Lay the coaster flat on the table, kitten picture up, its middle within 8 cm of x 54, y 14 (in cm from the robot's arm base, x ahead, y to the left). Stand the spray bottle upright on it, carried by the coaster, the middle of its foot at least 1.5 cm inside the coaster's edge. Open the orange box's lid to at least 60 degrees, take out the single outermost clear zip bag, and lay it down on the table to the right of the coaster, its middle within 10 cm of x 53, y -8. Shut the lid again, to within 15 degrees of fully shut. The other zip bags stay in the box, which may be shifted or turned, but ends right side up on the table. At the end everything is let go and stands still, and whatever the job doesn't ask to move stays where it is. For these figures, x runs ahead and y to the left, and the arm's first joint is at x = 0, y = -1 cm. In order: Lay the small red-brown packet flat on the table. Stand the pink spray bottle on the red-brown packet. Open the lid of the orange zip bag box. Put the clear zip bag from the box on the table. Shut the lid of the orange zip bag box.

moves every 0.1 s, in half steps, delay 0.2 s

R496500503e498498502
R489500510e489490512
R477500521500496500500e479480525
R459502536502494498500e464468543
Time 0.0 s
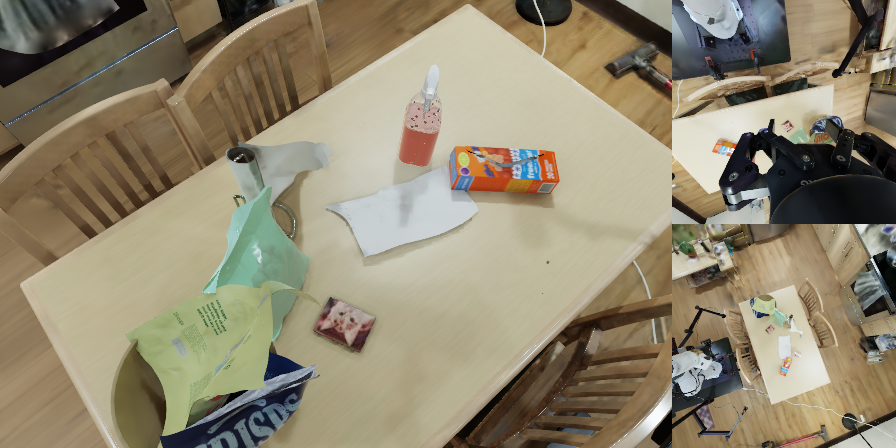C563 R581595255476597491416475453088e689543186

R440502551502490498500e444454562
R423508567501486496500e427446583
R406516580503484494500e407440604
R390528592503482494500e390442620
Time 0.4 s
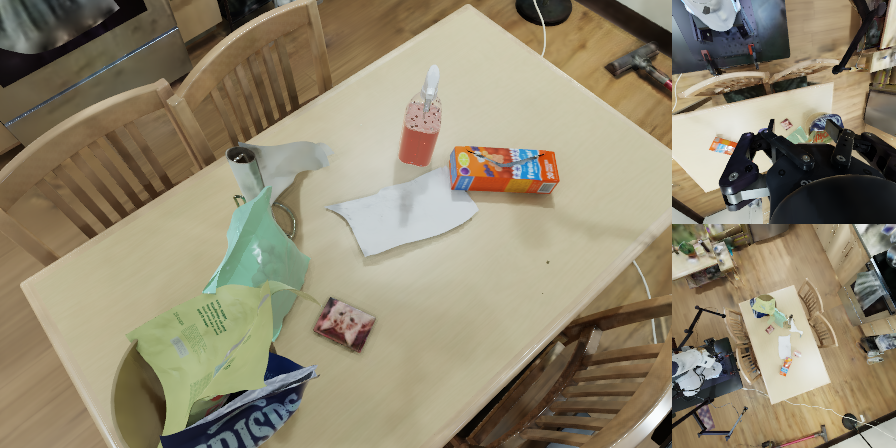C563 R576596260476597491417474451088e685539190

R377544602503480492500e373448633
R366562610501478492500e358460643
R357582617503476492500e343474651
R349602620503476490500e332494653
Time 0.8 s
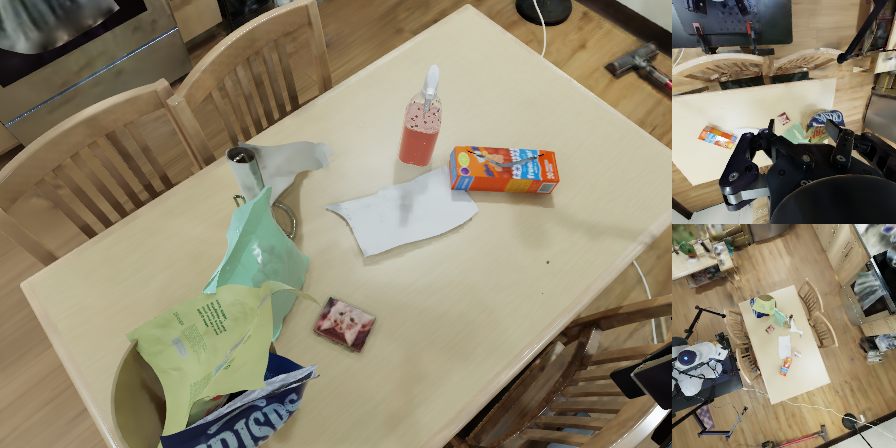C563 R562601272478597492420477445088e672532204

R347624618505476489500e323516652
R347646616507474489500e317538647
R350668610507474489500e316562641
R357686603509474489500e318584630
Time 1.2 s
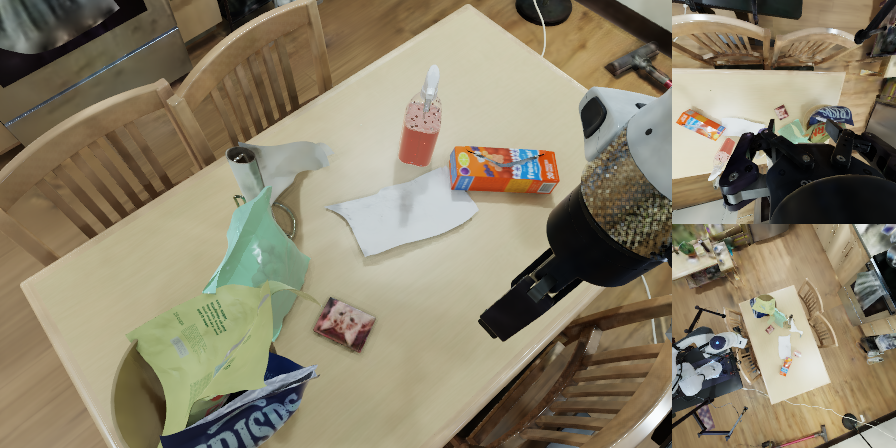C563 R542617287482598491425481436088e650531223

R366702595509472489500e323604618
R377712586509472489500e331622604
R391718574511472488500e343636589
R404720564511472488500e357644575
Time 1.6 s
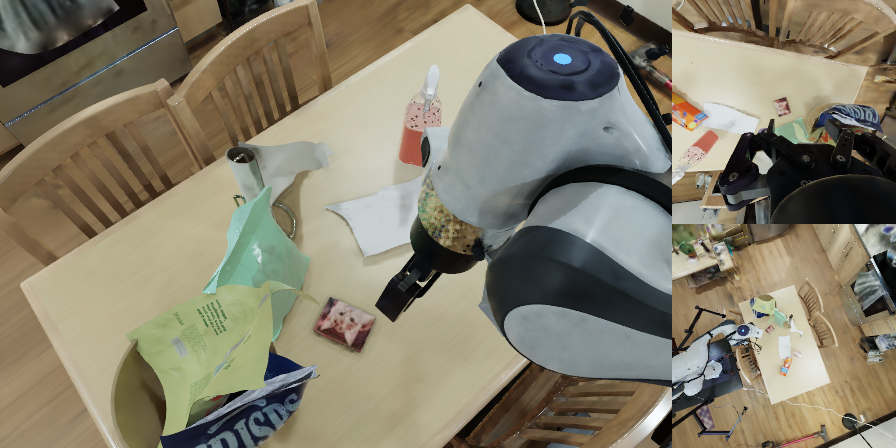C563 R524646300488599492433486427088e626541241

R418716552513472490500e373650560
R433708544513474490500e391648545
R446694534511474492500e408644535
R457674526511476492500e423634525
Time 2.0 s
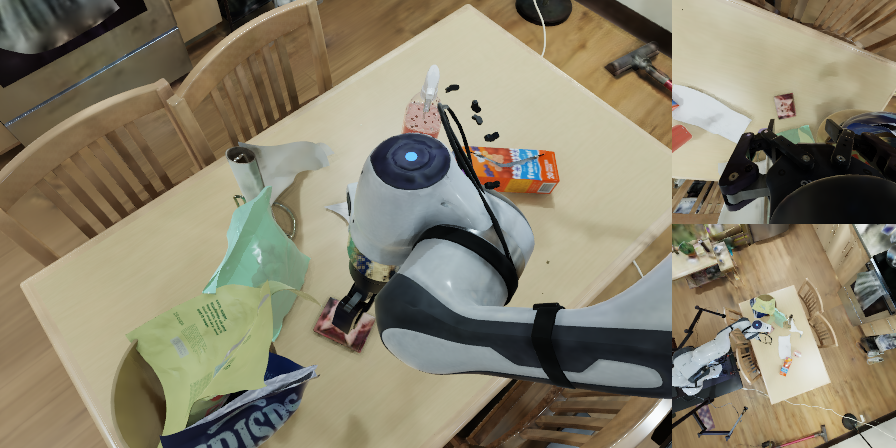C563 R512680306495600494442492419088e606560253

R467650523511478494500e437620515
R474624520509482495500e453602509
R480592517510484497500e464582503
R482558517508488497500e476556499
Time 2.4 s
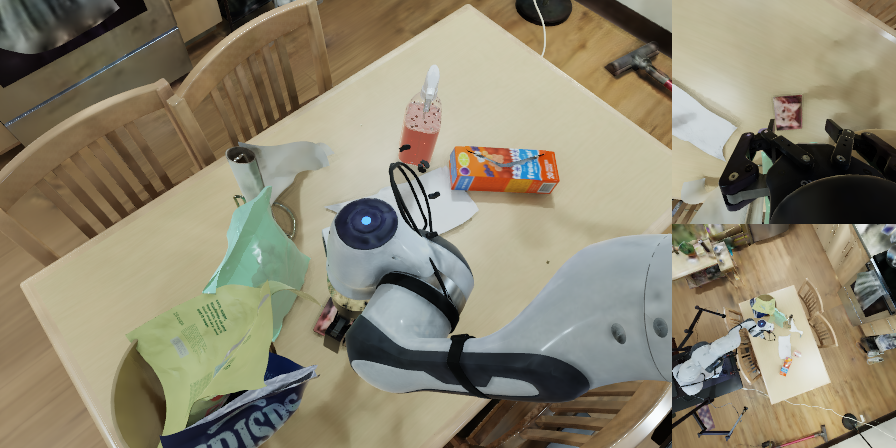C563 R508708307499600496451496413088e596578258

R484526518508492499500e485534496
R486504518506494499500
R490494516506494499500
R494494513506496499500
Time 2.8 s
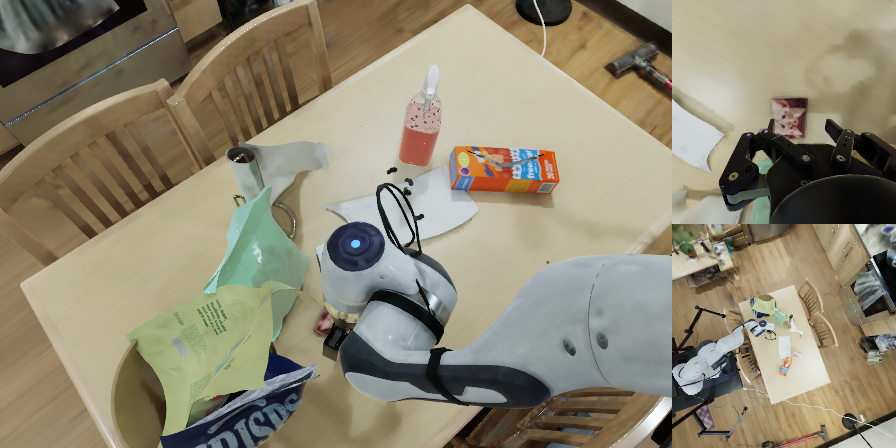C563 R507718308500600497454497411088e592586259

R497496510506496497500
R497498510506496497500
R497498508504496497500
R499500504
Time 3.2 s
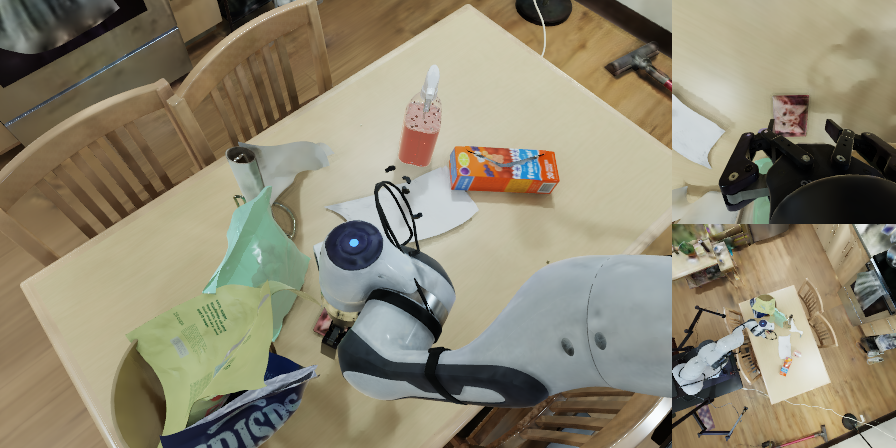C563 R506718309499600498455498411088e592587258

hold
hold
hold
hold
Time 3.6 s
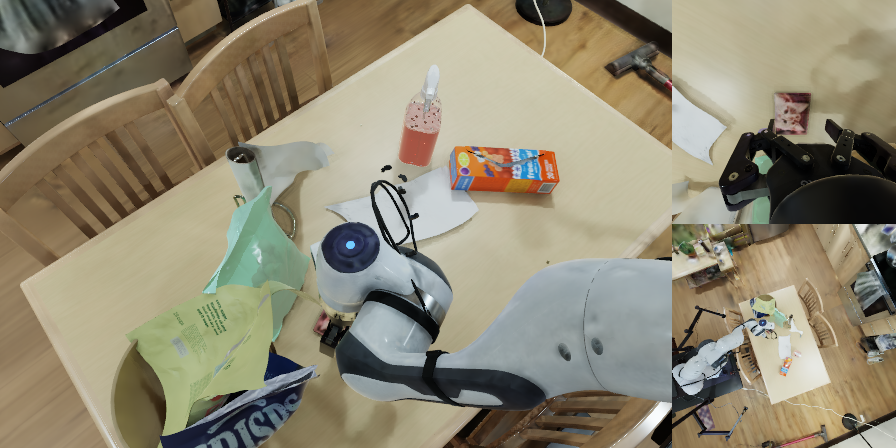C563 R506718309500600500456500410088e592587258

hold
hold
hold
hold
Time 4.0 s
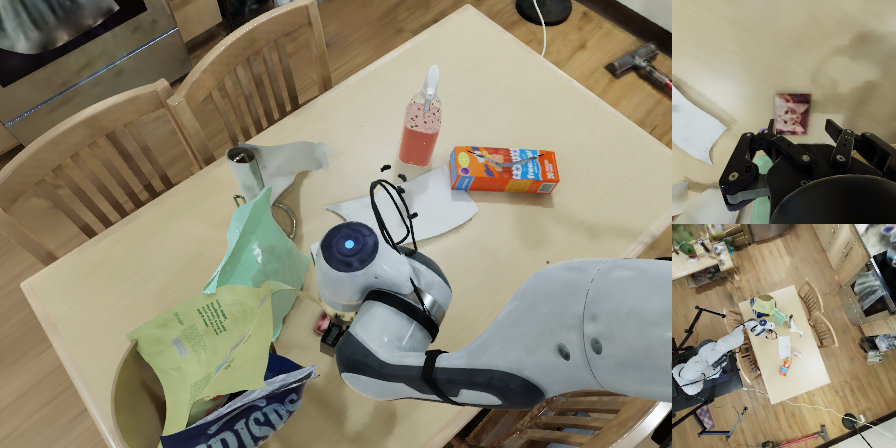C563 R506718310500600500456500410088e591588258

R500504502
R499510504
R497512506
R497516508
R495518509
R495516509
R495516511
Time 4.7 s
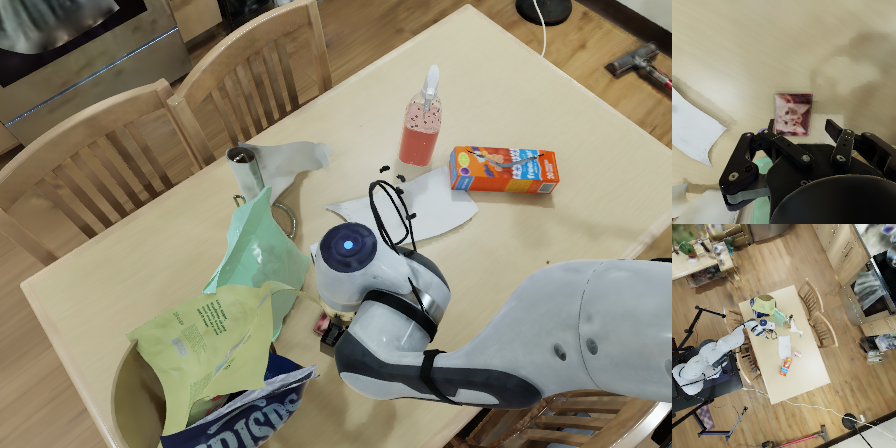C563 R506719310501600500456500410088e591589258

R493518511
R495516511
R495516511
R495518511
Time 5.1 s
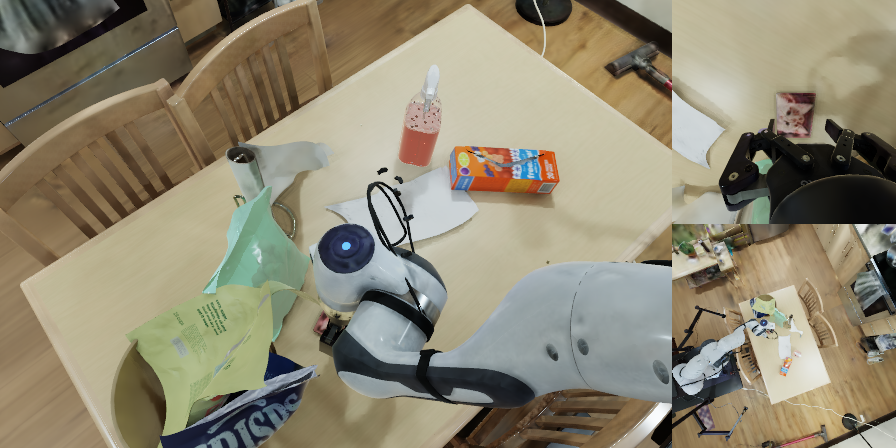C563 R505721311501600500457501410088e591592258

R495516511
R495518511
R495518509
R495518509
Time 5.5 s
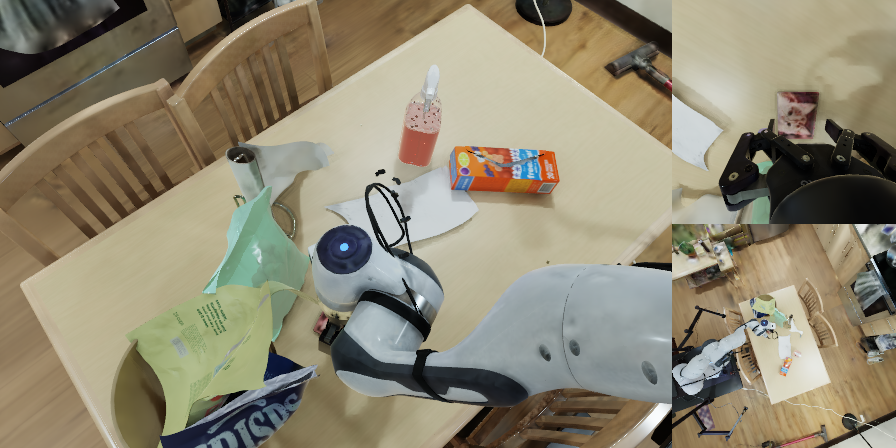C563 R505724312501600500457501410088e590594259

R497518506
R497520505
R497518505
R496518503
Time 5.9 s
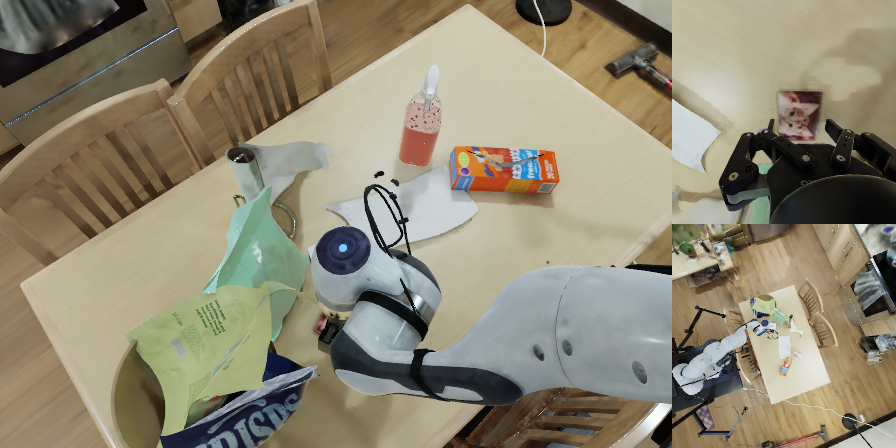C563 R505726312501600500457501410088e590597259

R496520503
R496518501
R496520501
R494522499
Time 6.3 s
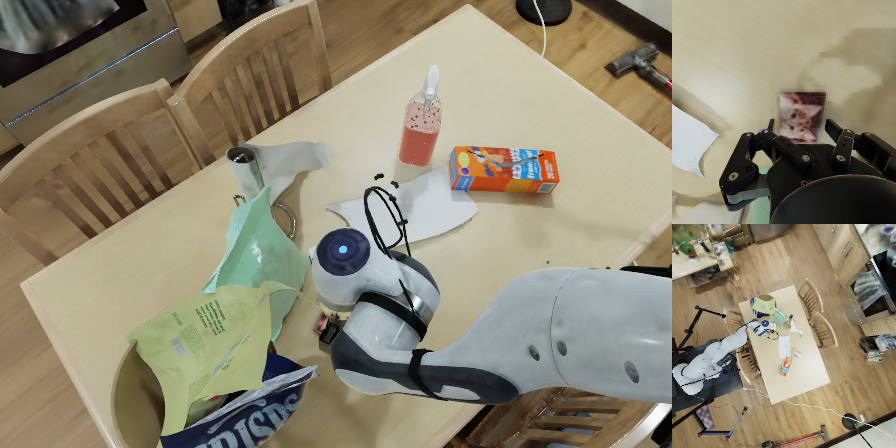C563 R505728313502600500457501410088e590599260

R494520499
R492522499
R492522499
R490520499
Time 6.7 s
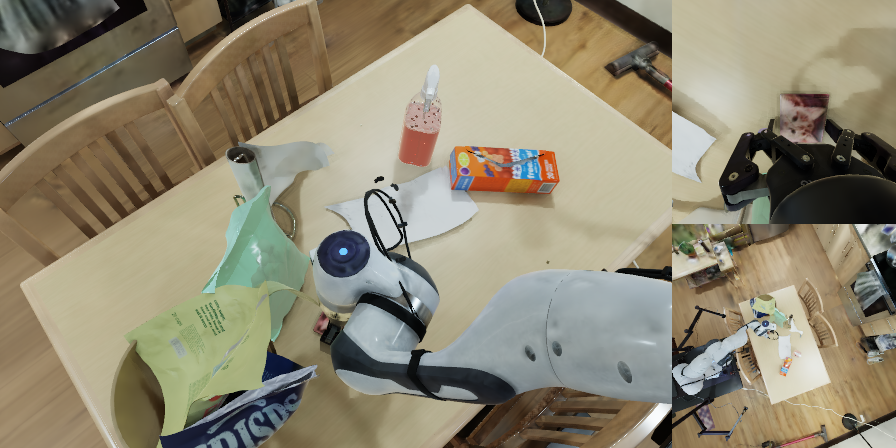C563 R506730313502600500457501410088e589600260

R490522499
R494528497
R500500500500500500500
R500500500
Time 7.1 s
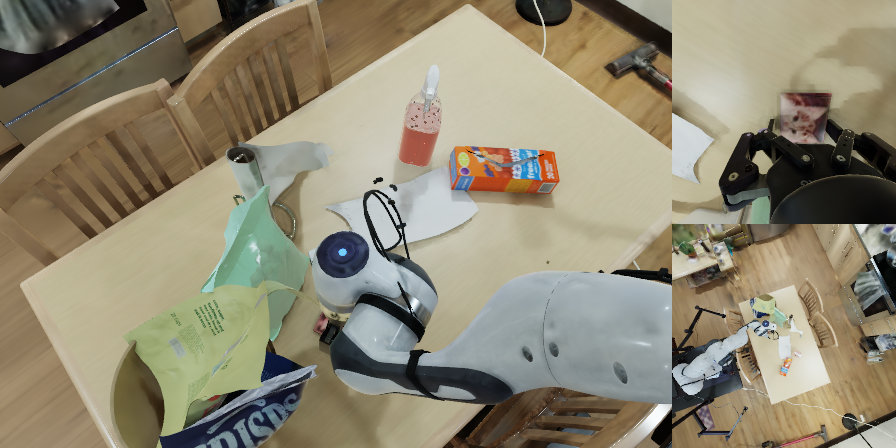C563 R505731313502600500457501410088e589602260

hold
hold
R500498500500500500460
R500494498500500500460
R502496498500500500460
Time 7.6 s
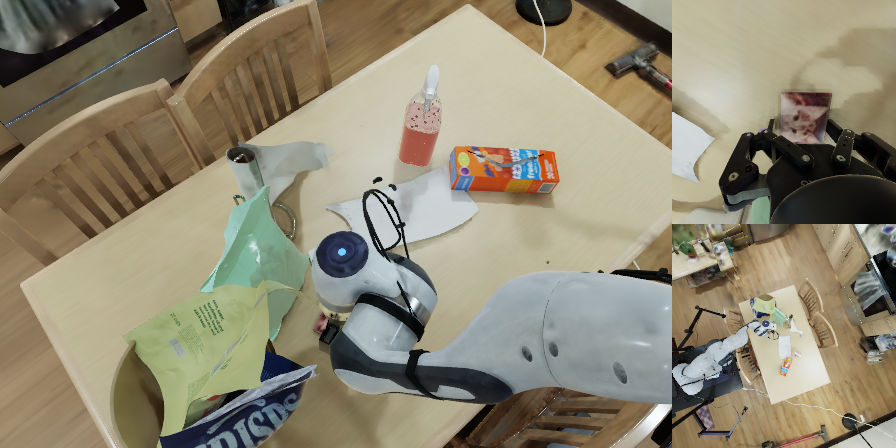C563 R505731314502600501457501410086e589602260

R505502495500500500460
R505504495500500500460
R505504495500502500460
R513464492500502500460
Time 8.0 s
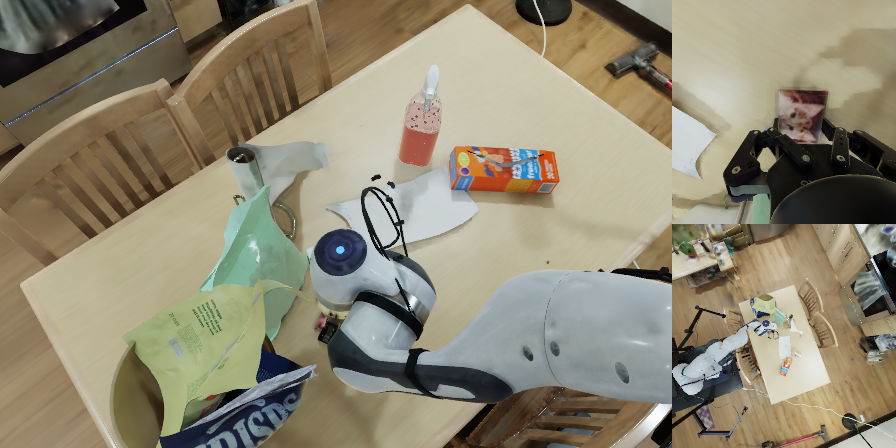C563 R504730314502600501457501410075e589601260

R521426489
R548422479
R574426469
R597442460
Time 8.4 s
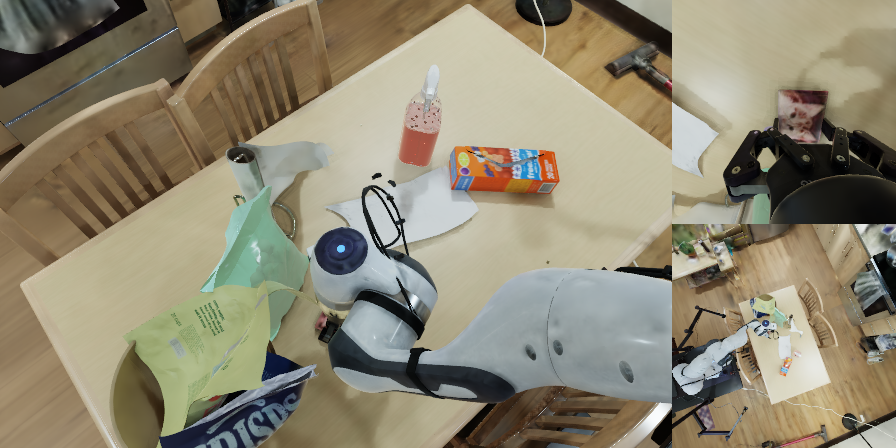C563 R505727314502600501457501410075e590599260

R586460464
R591472461
R595478458
R605482457
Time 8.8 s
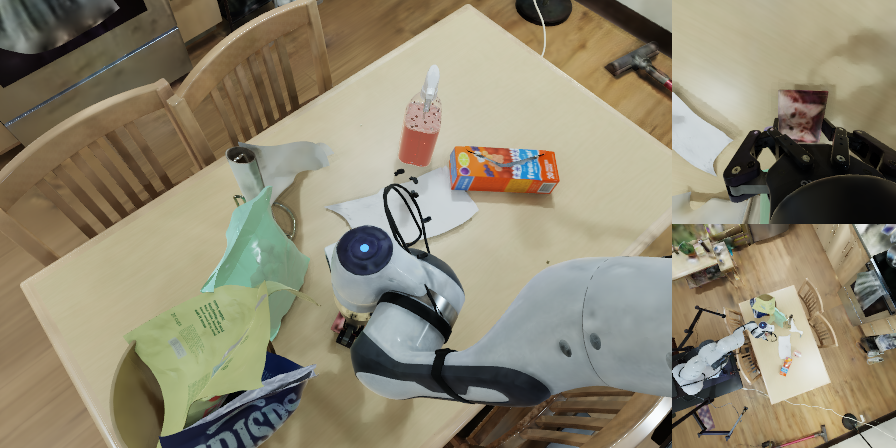C563 R514722311503600501457502410075e593586258

R590480463
R588484464
R582488466
R578494467
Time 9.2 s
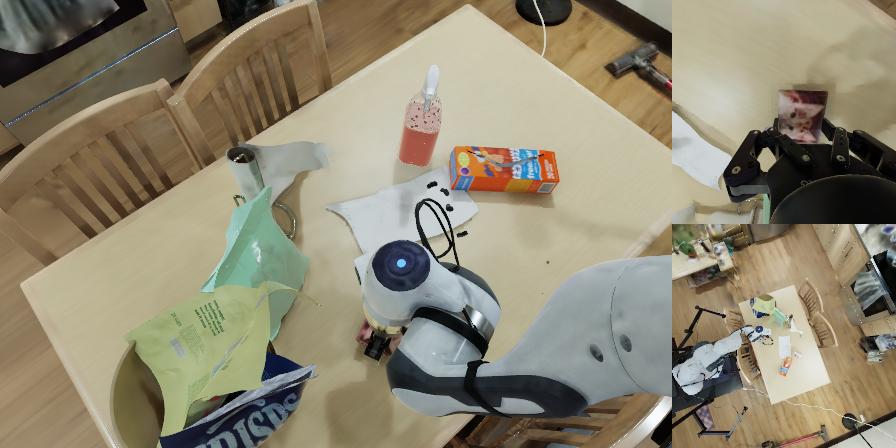C563 R525723306503600501457502410075e595578257

R569494472
R550500479
R533502487
R519504493
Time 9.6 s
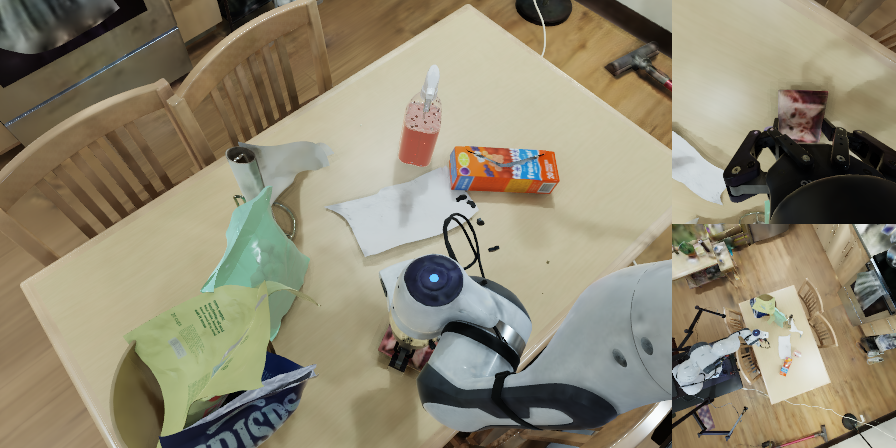C563 R535725302504600500456502410075e597574257

R512506496
R508508499
R504510501
R505514503
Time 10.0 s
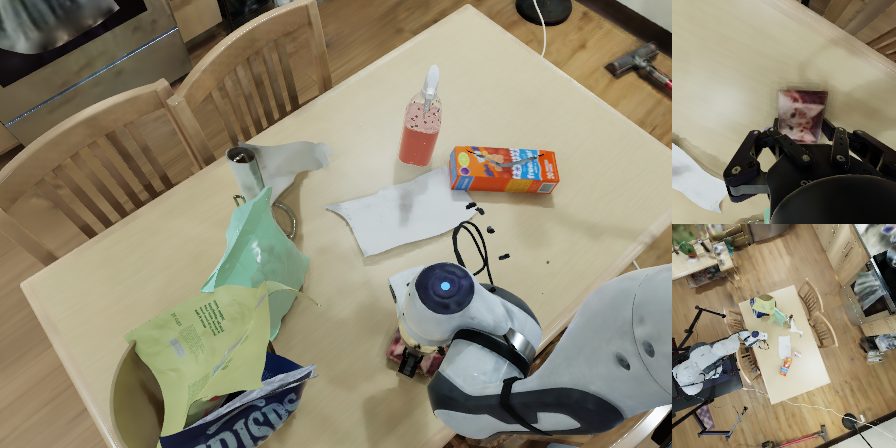C563 R538727300504600500456502410075e598574257

R503516504
R503512504
R499506506
R497500506
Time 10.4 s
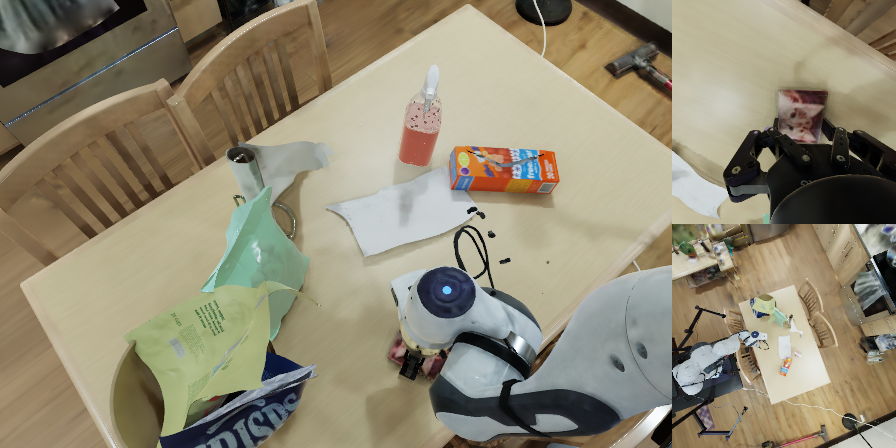C563 R539730300504600500457502410075e597575258

R499500506
R499500506
R499500506
R499500504
hold
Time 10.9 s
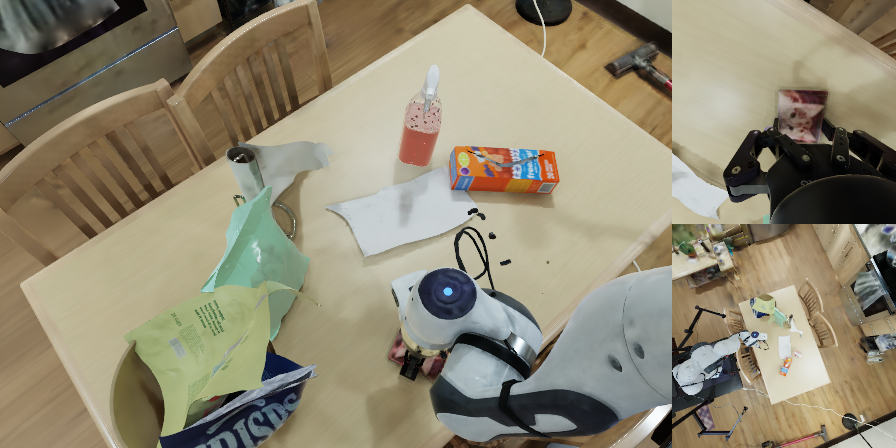C563 R539730300503600501457502410075e597576258

hold
R501500496
R501500496
R501500496
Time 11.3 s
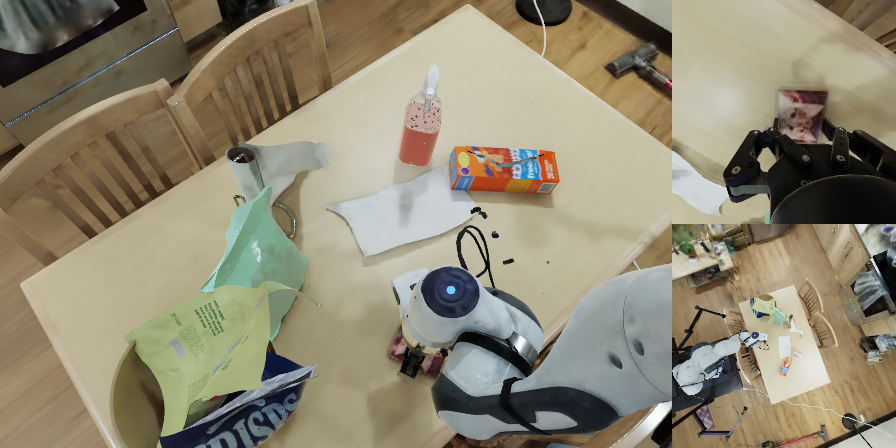C563 R539730301502600501457502410075e597576258

R501500496
R501500496
R501500496
R501500496
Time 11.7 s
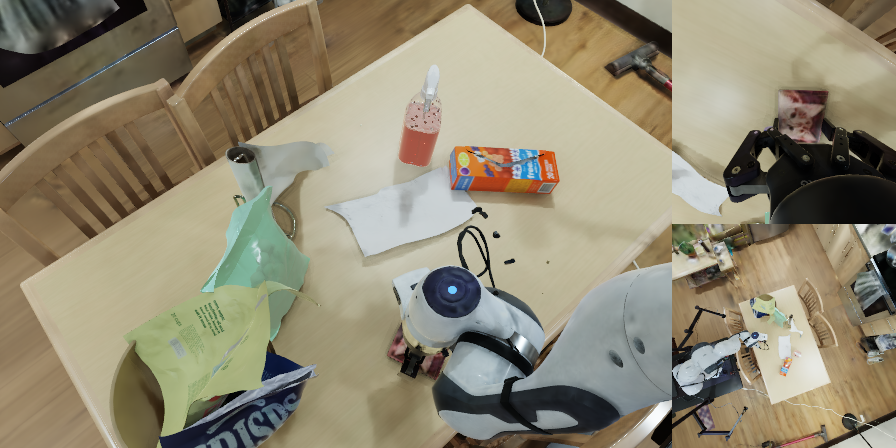C563 R539730301501600501457502410075e597576258

R501498496
R501498496498500500514
R501498496498500500514
R501498496498500500514
R500498498500500500507
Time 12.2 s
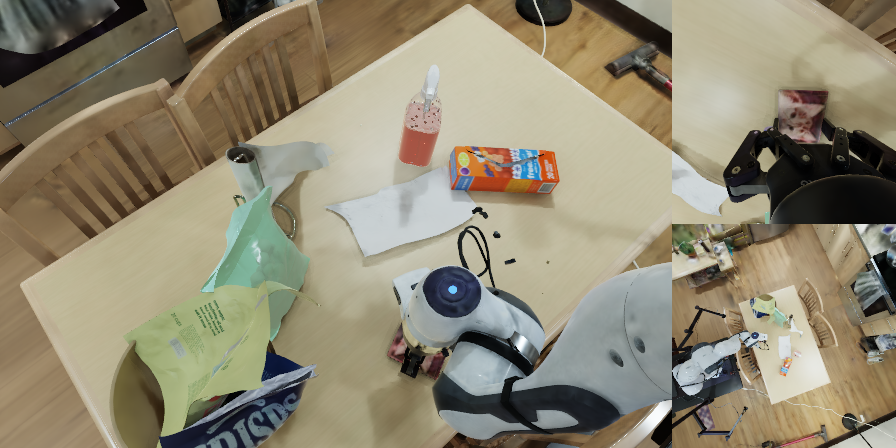C563 R539730301501600501457501410077e598576259

R498496500
R496496503
R498496502
R498496502
R498496502
R498496502
R498496502
R498458502
R501418504
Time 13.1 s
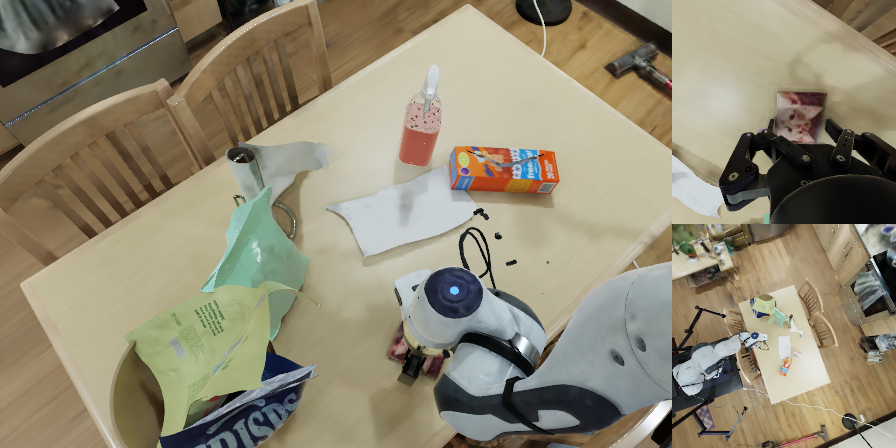C563 R539730300501600500457501410088e598575259

R504392526506510501500
R512378545513520504500
R521402566519530505500
R526432573521536507500
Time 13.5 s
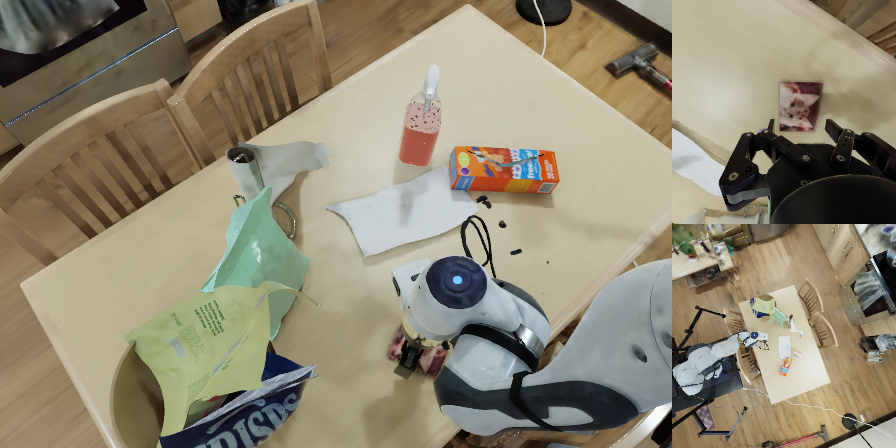C563 R536721304498600503455502411088e600570257

R522466556519530505500
R515484561519532509500
R510490569524536511500
R506494560519530509500
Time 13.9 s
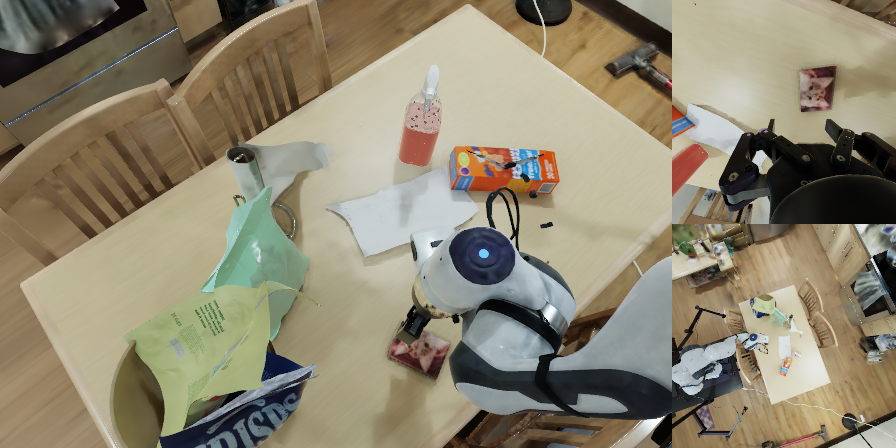C563 R538709315495599513443508418088e603563254

R505494568521532509500
R503496576524534511500
R501500566519530509500
R498502575522532511500
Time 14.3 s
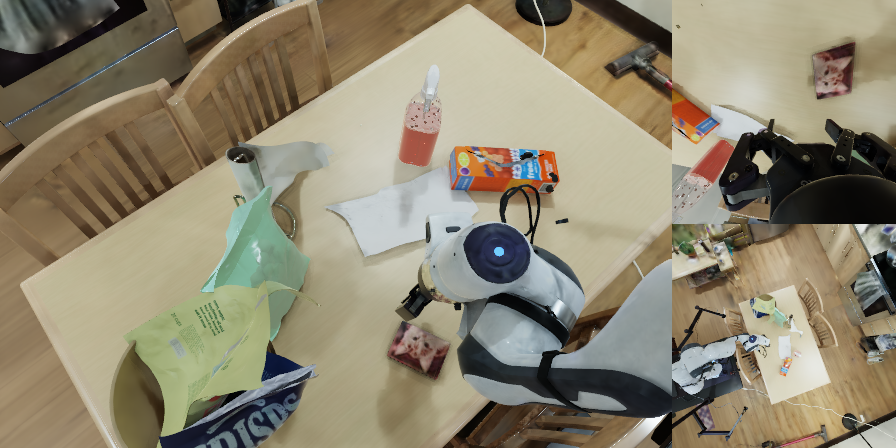C563 R540706325492597524431512429088e601564252

R495500583524534513500
R492502574521530509500
R491500580524532511500
R488498588526534513500
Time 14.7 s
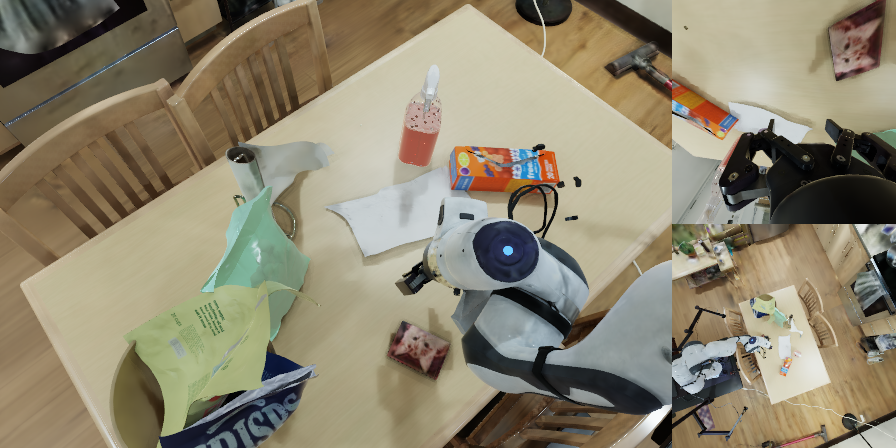C563 R542704335492593535420515442088e598566249

R488500576522528511500
R487500583524530511500
R488498590526534513500
R489500578524528511500
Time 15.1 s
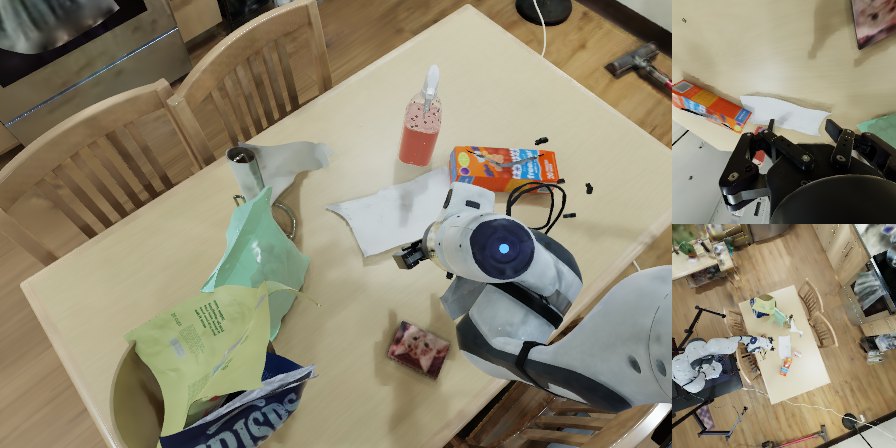C563 R543702346493589545412515456088e593571246

R486500585526530511500
R486498589528532512500
R486498577524526511500
R485498583526528511500
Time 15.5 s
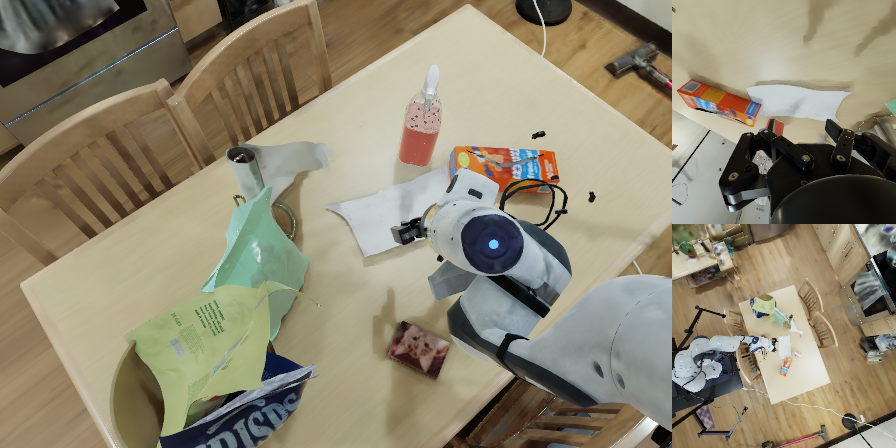C563 R544699357496584555405514472088e589578244

R486498589528532512500
R486500575523526509500
R484502575523526509500
R484502571521526509500
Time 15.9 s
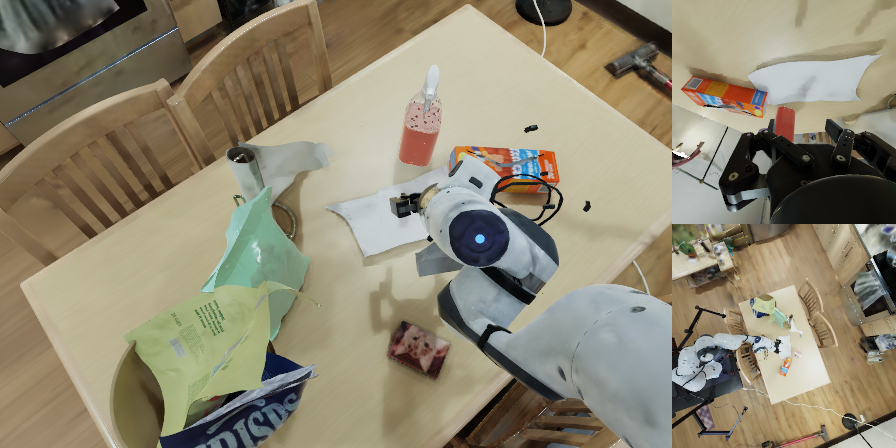C563 R544697369500577564401510488088e585588243

R484500571521526509500
R483506551517520506500
R481508541515516504500
R483510535512514502500
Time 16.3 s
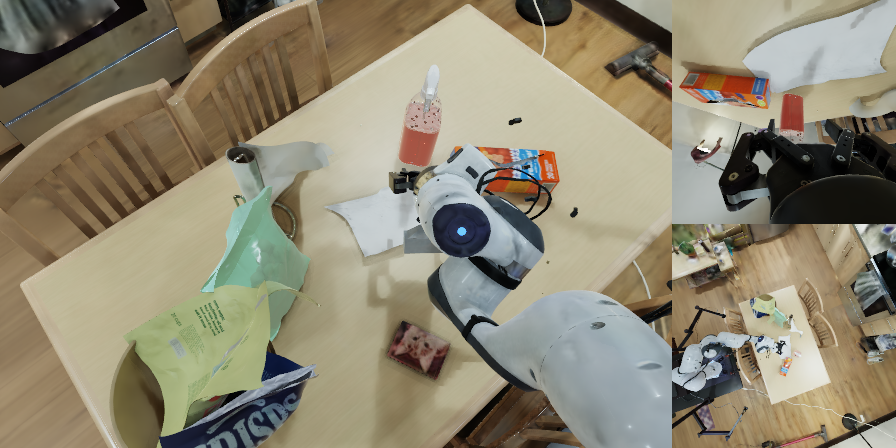C563 R545695379505570571400506501088e582597243

R484510532510514503500
R484510529510512503500
R483510525508510503500
R485512520508510503500
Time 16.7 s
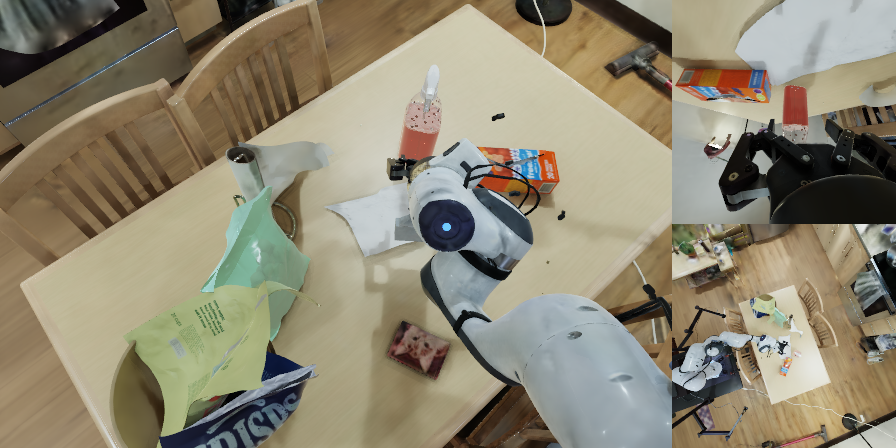C563 R545694385509566575400503509088e581604243

R486514518506510503500
R486514518506510503500
R486516516506508503500
R485516510504504501500
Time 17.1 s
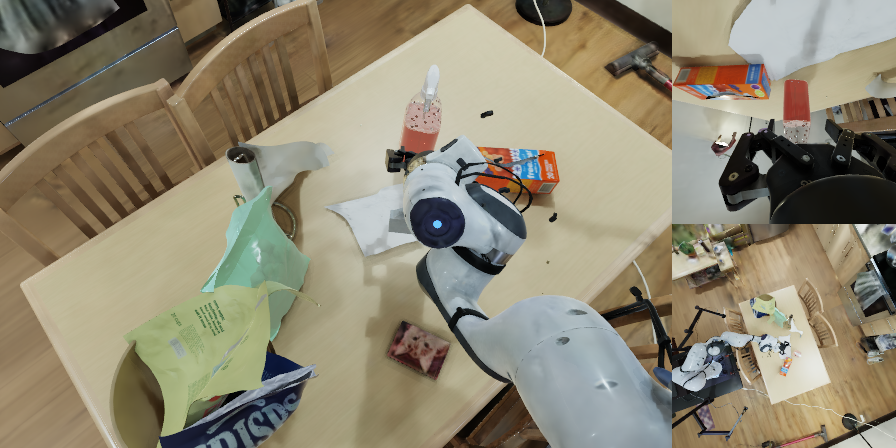C563 R545693388511563577401501514088e581608244

R487518506e503524508
R488520502
R488518502
R488518502
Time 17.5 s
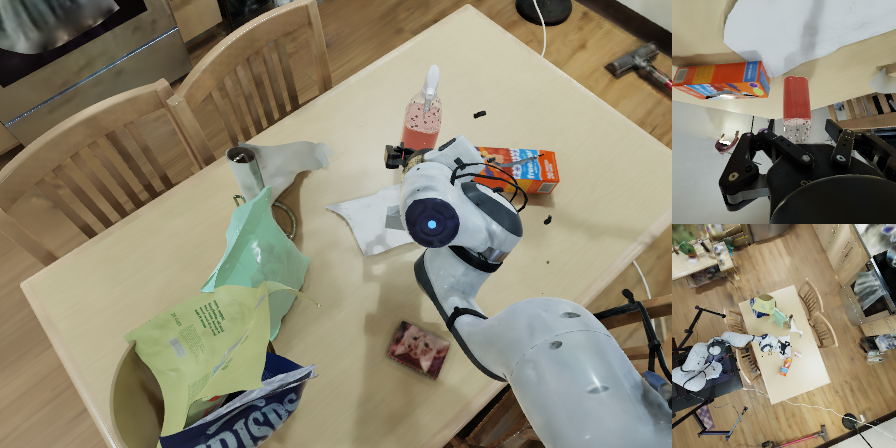C563 R545692390512562578401500516088e581610244

R488518502
R490516501
R494512501
R496506503
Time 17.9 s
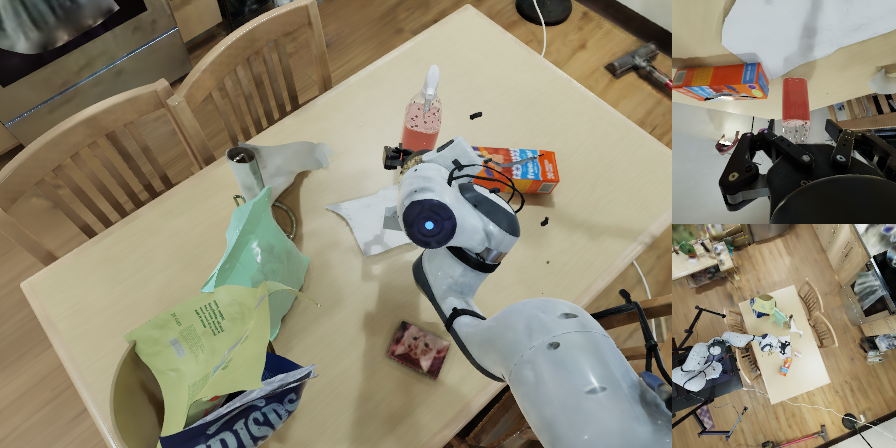C563 R544694390513562578401499516088e581611244

hold
hold
R502496500
R502496498
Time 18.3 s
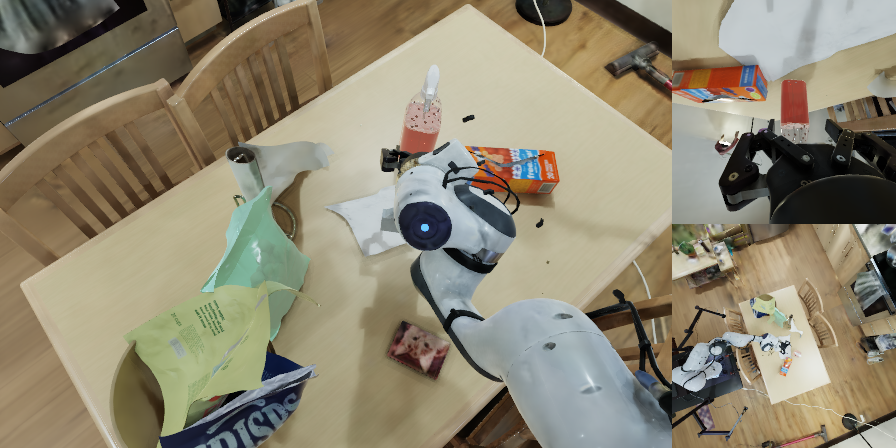C563 R543695390513562578401500516088e582613245

R502498498
R502498498
R502498498
R501498496
R501498496
R501498496
R501498496
R501498496
R501498496
R501498496
R501498496
R502498498
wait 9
R501510518
R503518538
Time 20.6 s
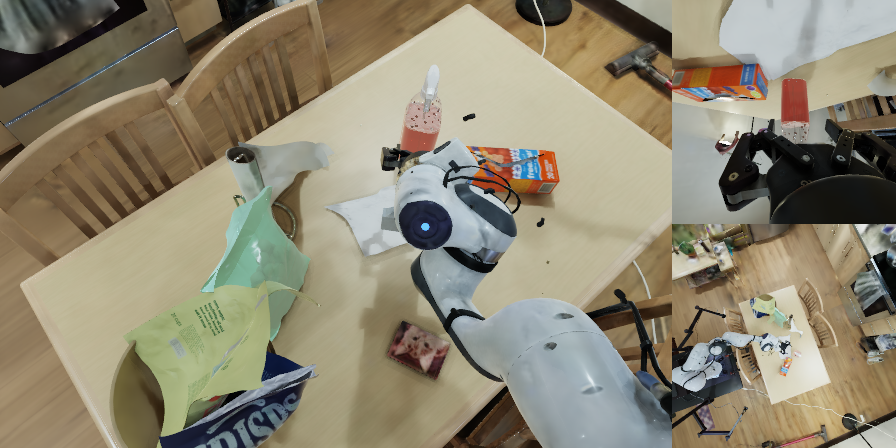C563 R543694390513561578401500516088e582613245

R504524556
R500532571
R499542577
R494550576
R489546554e542546573
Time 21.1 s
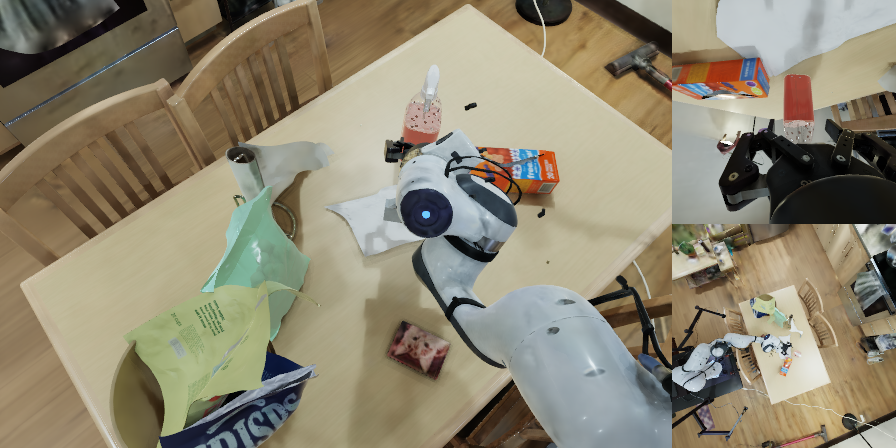C563 R546695396515562577402501518088e584614250

R487548548e544544569
R486544542
R487540540
R488536532
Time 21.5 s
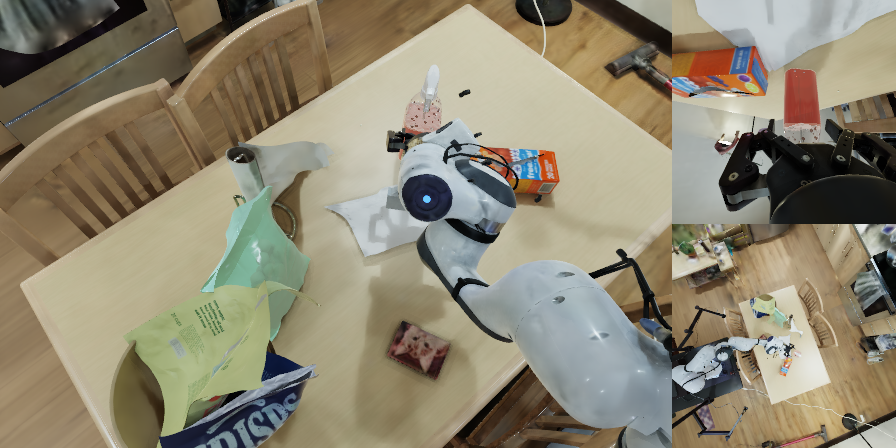C563 R547698403515561578402501517088e588618258

R488538528
R489540524
R489540522e539534545
R491540521e541532547
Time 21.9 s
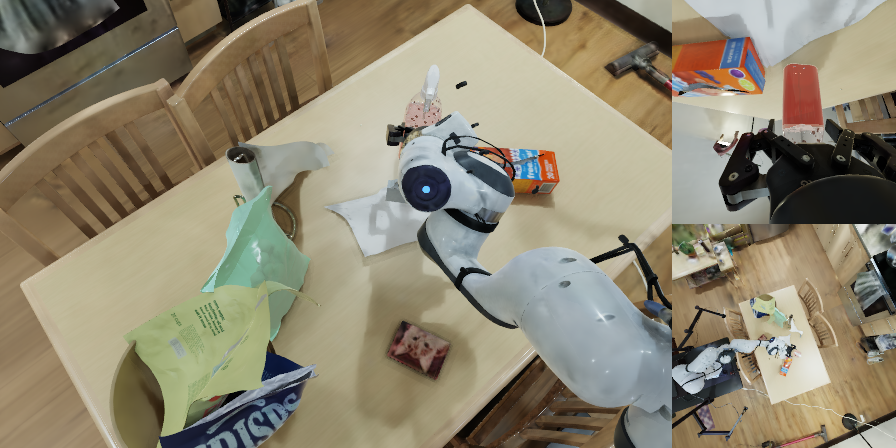C563 R547699408514561578402501518088e592620263

R491538523
R493534523
R492530517
R491532509
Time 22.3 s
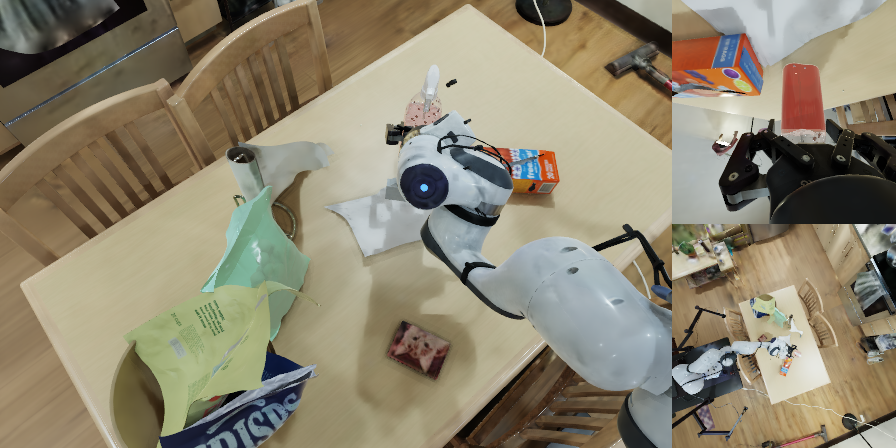C563 R547701410515561578402501517088e595622267

R490532503
R490532501
R492532499
R490526501
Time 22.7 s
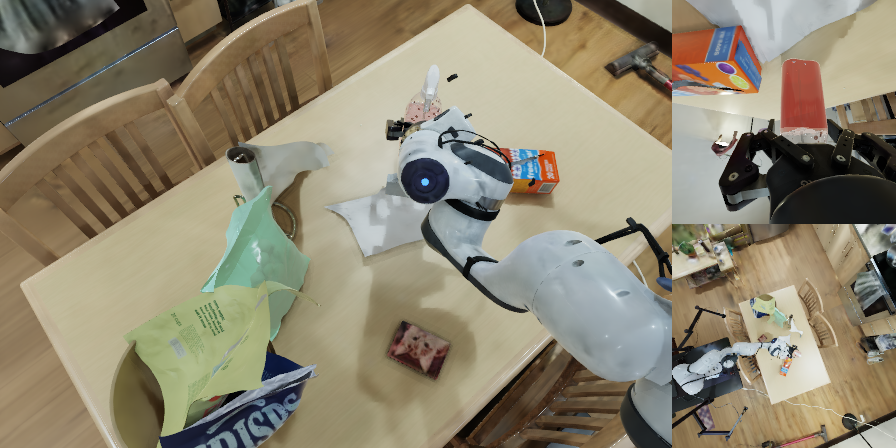C563 R547702412514561578402501517088e597624270

R488516502
R488504502
R490496499
R494494499
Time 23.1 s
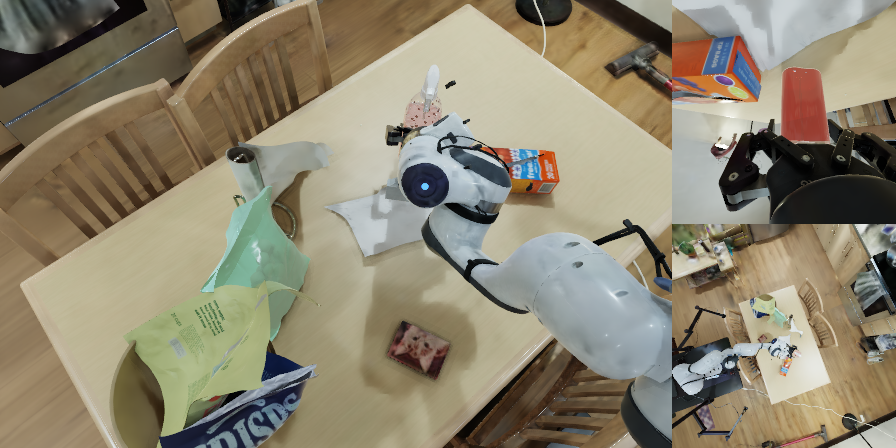C563 R547706412513562578401500517088e599626271

R498494498
hold
R504498499
R504498499
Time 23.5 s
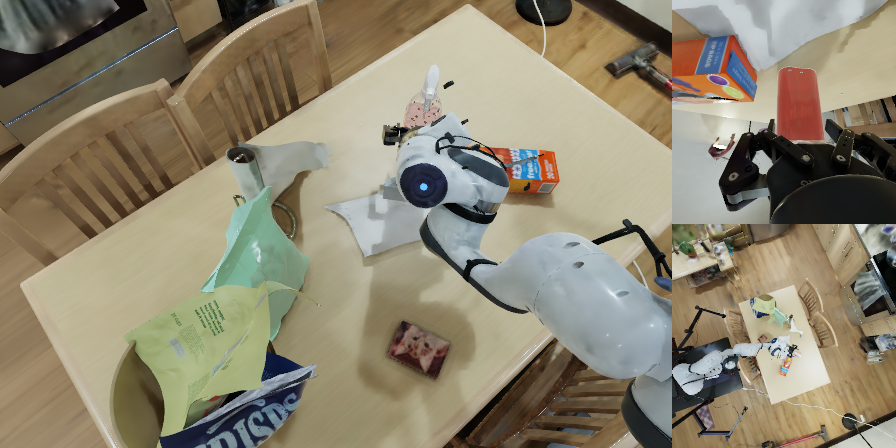C563 R546705412512562578401500516088e599627271

R504498499
R504498499
hold
hold
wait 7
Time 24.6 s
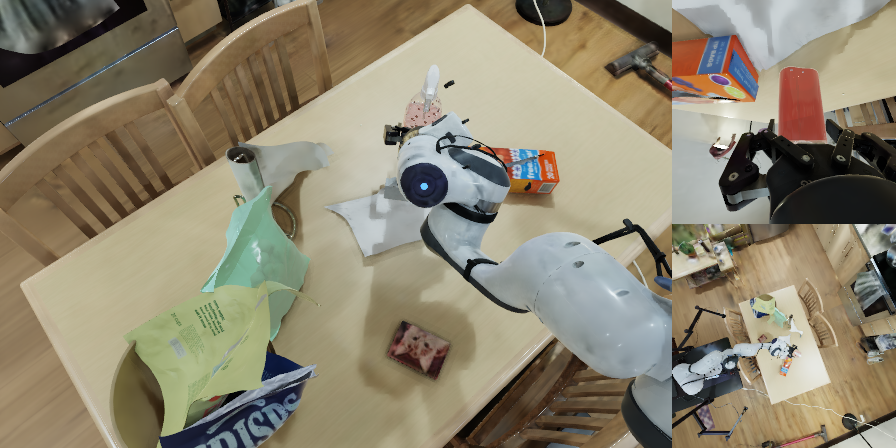C563 R546706412513562578401500516088e599627271

hold
R497500496
hold
hold
R500500500500500500460
